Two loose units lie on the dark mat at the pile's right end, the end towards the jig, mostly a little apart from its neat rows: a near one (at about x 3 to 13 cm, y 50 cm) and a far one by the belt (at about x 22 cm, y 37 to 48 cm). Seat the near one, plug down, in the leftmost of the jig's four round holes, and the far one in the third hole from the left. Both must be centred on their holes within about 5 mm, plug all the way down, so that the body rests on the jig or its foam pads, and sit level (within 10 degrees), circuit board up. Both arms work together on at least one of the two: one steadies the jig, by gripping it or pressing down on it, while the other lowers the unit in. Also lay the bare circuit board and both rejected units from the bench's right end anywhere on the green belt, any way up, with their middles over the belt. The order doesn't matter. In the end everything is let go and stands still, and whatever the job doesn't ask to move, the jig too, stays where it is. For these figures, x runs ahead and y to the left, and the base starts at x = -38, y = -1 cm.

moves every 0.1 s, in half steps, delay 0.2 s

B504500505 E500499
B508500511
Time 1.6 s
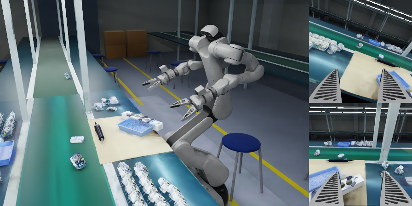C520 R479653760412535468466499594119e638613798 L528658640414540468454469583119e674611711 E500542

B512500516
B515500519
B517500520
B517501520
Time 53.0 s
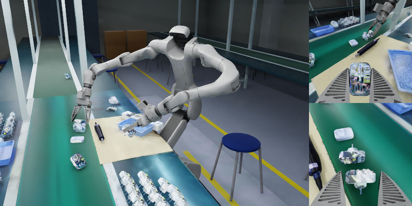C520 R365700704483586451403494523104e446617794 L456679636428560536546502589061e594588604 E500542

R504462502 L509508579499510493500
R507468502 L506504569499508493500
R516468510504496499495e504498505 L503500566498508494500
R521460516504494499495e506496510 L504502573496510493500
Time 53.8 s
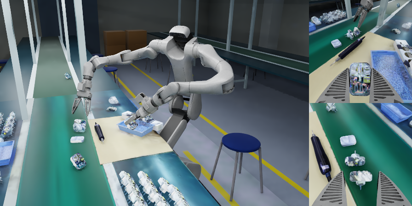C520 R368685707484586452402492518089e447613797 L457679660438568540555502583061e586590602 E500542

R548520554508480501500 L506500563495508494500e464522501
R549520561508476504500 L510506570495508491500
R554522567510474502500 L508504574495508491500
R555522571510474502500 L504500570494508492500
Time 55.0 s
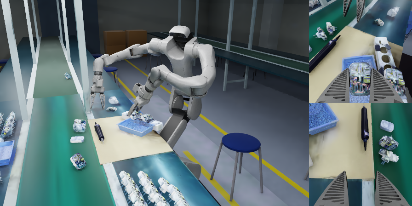C520 R394689739501591459409484462082e465604817 L460680697457583535567503574061e550597609 E500542

R528514579508476501500e510458521 L495494559488508495500
R527514585508474501500e503448519 L499498567486508493500
R535518581510474497500 L505502564488508492500e412448557
R529516580510474497500 L503502563488508492500e414428560
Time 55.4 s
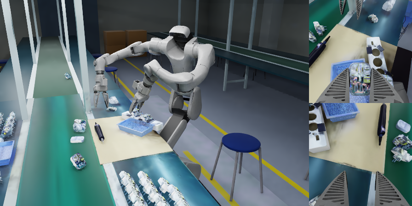C520 R399691752507593464418485445082e468599820 L462681710465588531571504570061e533592617 E500542

R522512584510472499500 L494496558485508495500
R518510579510474499500e487464503 L495496556486508496500
R516510581512474498500e480460498 L500504550489506496500
R523514586512474495500 L501510541490504495500e455436564
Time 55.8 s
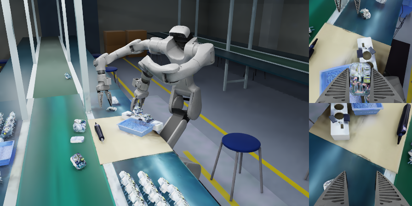C520 R404692765514594470430488430082e466595821 L463682721472593524575506566061e518582630 E500542

R518512579512476495500 L501510536492504496500e461430562
R511510553509486498500 L493498519
R509508548509488498500 L499504511497502500500
R510510552509486498500e488488495 L502510509e490478522
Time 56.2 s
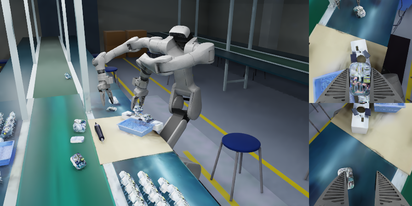C520 R407693775520595477441493420082e463591819 L463683728474595520577507563061e510573641 E500542

R508510553509486498500e486488493 L504510507497500497500e491476523
R507508549509490498500 L497504505
R505506540507492499500 L501506507
R505506537507492499500 L503506503
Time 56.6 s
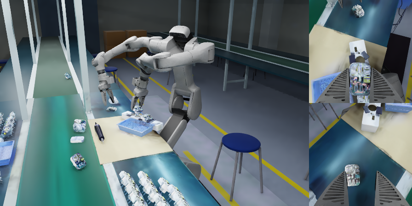C520 R408694781523595481448495415082e460590818 L463684730476595519577507563061e509570644 E500542

R507506530507496499500 L501504502
R505506527507498499500 L501504502e498492507
R505506530506496498500 L503506500e498492507
R504506533506496498500 L503504500
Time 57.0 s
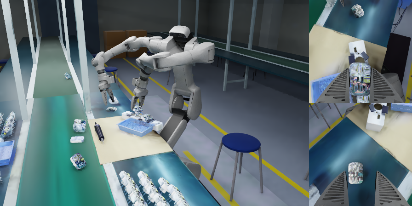C520 R408694784524596483451497413082e459590817 L463685730476595519577507563061e508569645 E500542

R505504530506496500500 L504506502
R505504527506496500500 L504506502
R504502523 L501504502
R500502518
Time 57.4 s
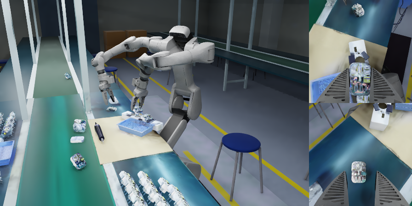C520 R409695787525596485454499411082e459590817 L463686730476595518577507563061e508569646 E500542

R500502518
R500502518
R501502517
R501502517
R500502513
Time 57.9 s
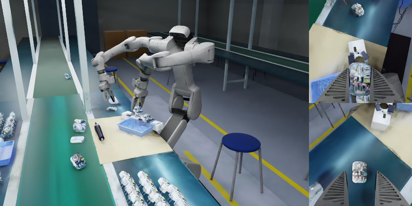C520 R409695788525596486454499411082e459590817 L463686730476595519577507563061e508569646 E500542

R500500506
hold
hold
hold
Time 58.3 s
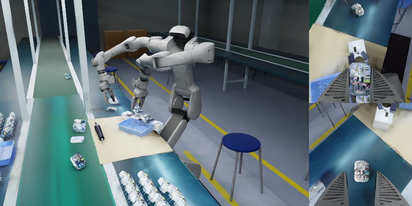C520 R409695789525596487454500411082e459590817 L463686730476595519577507563061e508569646 E500542

hold
R502512496 L500504500
R506524492 L500508500
R514538488 L500514503
R514544486499502498500 L500520503
R511540488 L500520503
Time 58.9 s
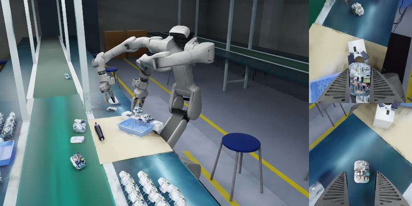C520 R410699788525596487454500411082e459591817 L463688730476595519577508563061e508570646 E500542

R506534492 L500518503
R505524496 L500512500
R503516497 L500508500
R503508500500500500495 L500508500
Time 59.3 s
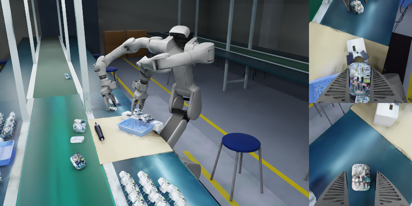C520 R412706786525596486453500412082e459592817 L463691730476595519577507563061e508572647 E500542

R501504502500500500495 L499508498e500518500
R501502502500500500489 L499510498e500522500
R501502502500500500489 L499512498
R503502500500500500489 L497514497
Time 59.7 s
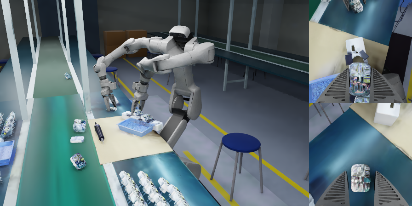C520 R412707786525596486453500412073e459592816 L464693731476595519577507563061e508574646 E500542

R503502500500500500489 L499516496
R503502500502500499489 L502512499
R501502502502500499489 L500508500
R502494499500500500489e505506503
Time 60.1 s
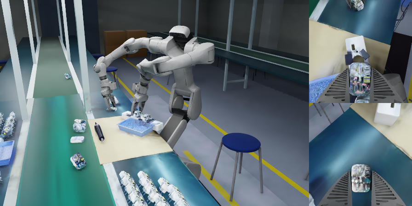C520 R412707786525596487453500412053e459592817 L463695730476595519577507563061e508577646 E500542

R503486497500502500489e510504505
R499472490500504500495
R498464486498504501495
R504468492499504498495 Le500512500
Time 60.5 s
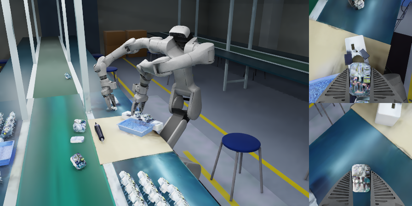C520 R412704786525596487453500412051e460592817 L463696730476595519577507563061e508577646 E500542

R506478495499504498505 Le500512500
R501482492500508500500
R499482490500512500500 L497498497
R501486492499512498500 L497498497
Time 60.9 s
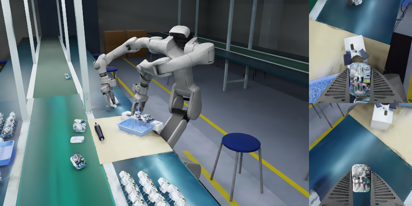C520 R412700784524596486450500414051e462591819 L464696731476595519577507563061e508578646 E500542

R500488494499510498500
R499488493500508500500
R499488493500506500500
R501490492500508500500
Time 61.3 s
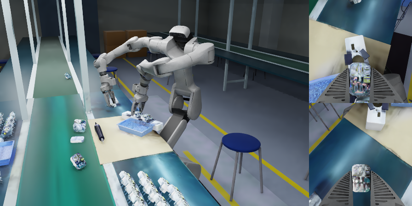C520 R412697783523596484444500417051e464590821 L463696730476595519577507563061e508578646 E500542

R498490491500512500500
R500494494499508498500
R500496497
hold
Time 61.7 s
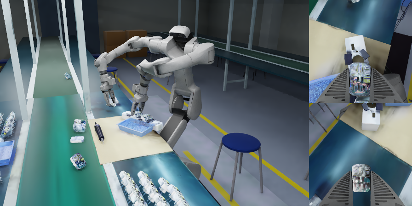C520 R411696782522596483439500421051e465590821 L463696730476595519577507563061e508578646 E500542

R502498496
R503498497
R503498497
hold
hold
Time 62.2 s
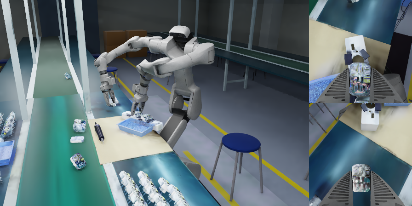C520 R411696782523596483439500421051e465590821 L463696730476595519577507563061e508578646 E500542

hold
hold
R499500496500504503500 L500500500499500498516
R497502490498506507500 L500500500499500498516
R491504484496516514500 L503500503500502500511
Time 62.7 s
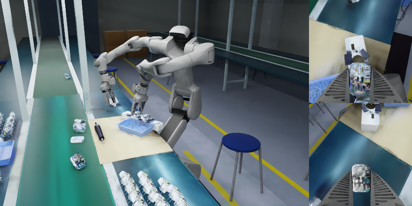C520 R412696781523596482438500421051e467589822 L463696730476595518577507563065e508578646 E500542

R490506479496522517500
R488508473497528521500 L503492500
R481508469497530524500 L503484500
R479506466497534524500 L503460495
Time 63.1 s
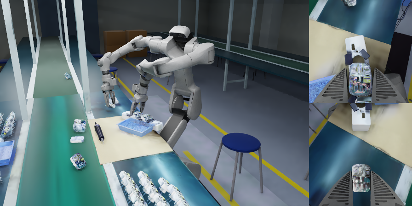C520 R410697776509597477429490431051e476590826 L463696730476595519577507563075e508577646 E500542

R479508463498536523500e567534508 L504440489501500502500
R475506461500532518500e548544501 L507438471505498506500
R465500456497528515500 L512446453508496509500
R467500465499524514500 L515454450509494508500
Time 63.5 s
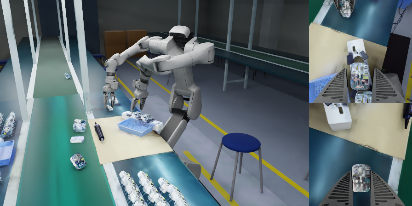C520 R406699769489596476417478449051e486592829 L464685729475595521577507563075e511573640 E500542

R467502468501524510500 L516456447512494508500
R465502465501524507500 L517458443513494510500e573488409
R461500460501524507500 L520460441515494511500e584492410
R474498470500516506500 L512472458509496508500
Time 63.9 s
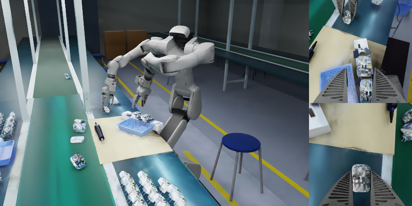C520 R400700762479596479411473464051e487598827 L468676719468591527575507566075e521571625 E500542

R473496468498516501500 L512472458508494506500
R463498463498522501500 L515462453511494509500
R455498457498526501500 L520458443513494512500
R468496469498516501500 L514476464508496506500e576516459
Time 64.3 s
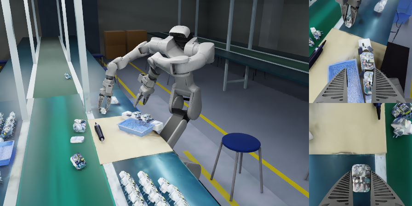C520 R395700757475595483407472477051e480602824 L471669710461586532572507569075e535571612 E500542

R459494467499518498500 L512486474507496502500
R448498460498528494500 L513484476507498505500
R445492460497524497500 L513486476505498503500
R440488457495522497500 L509496489
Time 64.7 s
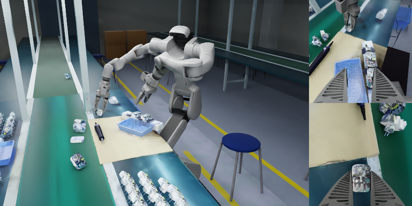C520 R389701750476596486403475493051e469607818 L472664703456582536571507571075e548572605 E500542

R436492455494526492500 L502500496
R436488462493524495500
R431482459492522496500
R433488458489526491500
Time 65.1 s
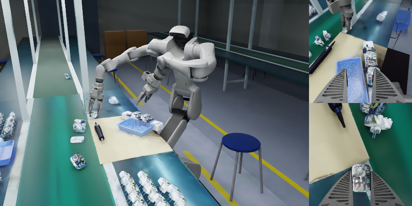C520 R379701743480597486402481509051e456610808 L473663701456582537570506571075e553572603 E500542

R432482463491522492500
R425478461489520493500
R427486457485522492500
R429478460486518496500e462512446
